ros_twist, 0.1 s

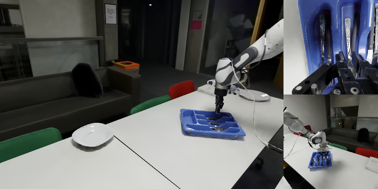R 594 -172 92, -1 -2 -100, -66 75 -1, 20. Camera 81 898 615, 72 -59 -37, -63 -78 3

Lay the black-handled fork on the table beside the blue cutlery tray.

twist: {linear: {x: 0.030, y: -0.021, z: -0.018}, angular: {x: -0.03, y: 0.00, z: 0.09}}
gripper: {position: 0.021}
